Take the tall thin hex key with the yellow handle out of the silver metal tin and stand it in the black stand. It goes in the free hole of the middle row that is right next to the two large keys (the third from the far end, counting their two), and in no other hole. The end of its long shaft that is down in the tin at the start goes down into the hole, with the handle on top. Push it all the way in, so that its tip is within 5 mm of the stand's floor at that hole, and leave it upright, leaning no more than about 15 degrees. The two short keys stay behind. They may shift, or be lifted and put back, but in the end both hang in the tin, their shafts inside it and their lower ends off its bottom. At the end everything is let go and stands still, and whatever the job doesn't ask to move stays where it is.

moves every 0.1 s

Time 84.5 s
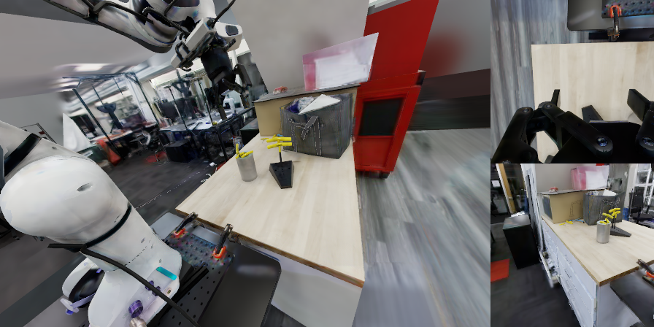C528 R490521360514595473416526547088e402442289

R496508518504495501500
R493517535508490502500
R487528559514484504500
R483535573517480506500
R482539580519478507500
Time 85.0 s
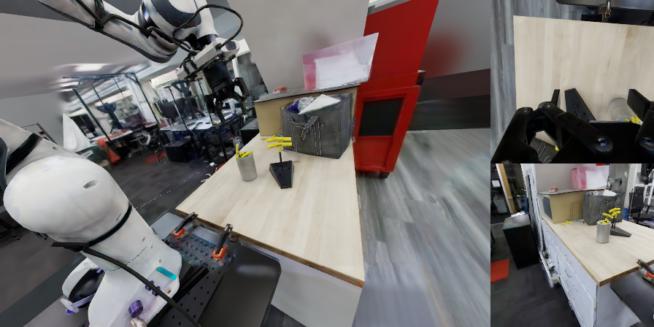C528 R486528377515598488409518537088e404441291

R483540582520477507500
R484541582520477507500
R484540582520476507500
R486537576518478506500
R489533570517480505500
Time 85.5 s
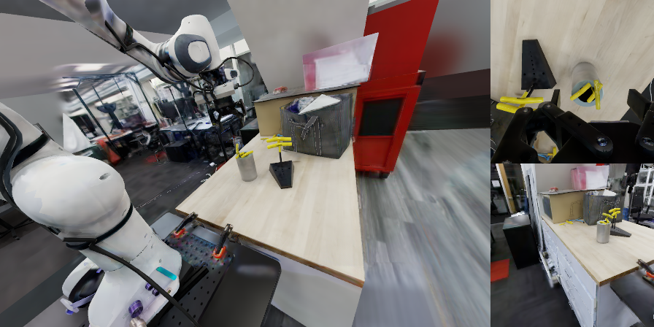C528 R479543407505599516401503512088e413440301

R493525555513485503500
R496519543510488502500
R500509528507492501500
R503501518505495501500
R505497511503497500500
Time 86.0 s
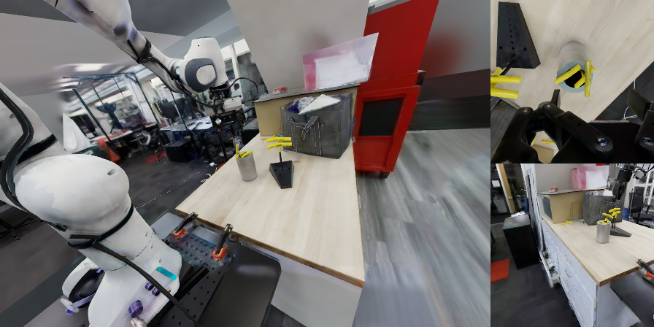C528 R476550418500597525400500501088e417440310

R505495508502498500500
R503495507
R502496506
R502498505
R502499503
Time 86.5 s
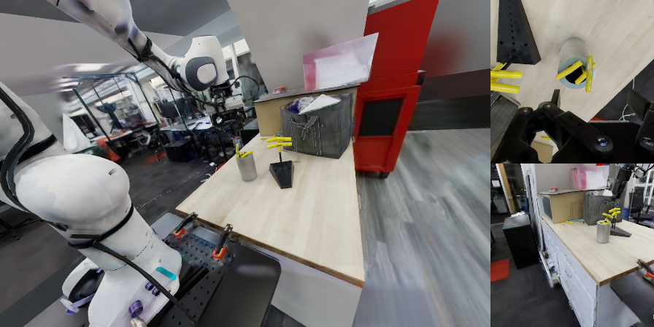C528 R477549420500596527400500499088e418440310

R501500502
hold
hold
hold
hold
hold
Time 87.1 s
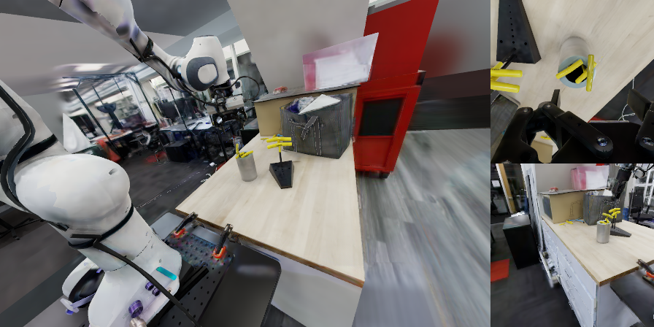C528 R477549420500596527400500499088e418440311

R497513503500501500489
R495526507500501500489
R493542512501501500478
R492553514500501499487
R494553513500500499480
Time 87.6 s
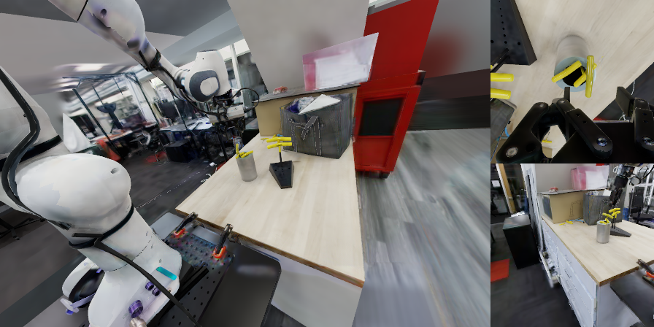C528 R475559424499596528400499500063e420441317

R495549511500500499490
R497539509500500499486
R499530508500500499494
R499521506500500499493
R499515506
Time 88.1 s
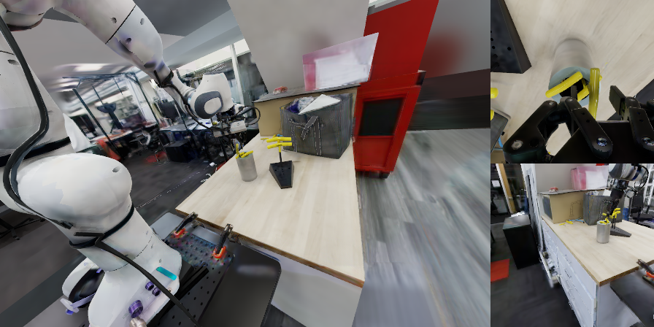C528 R475573426500596527400500500047e423444328

R499508506
R499504505
R499501504
R499500503
R499500502
R499500502
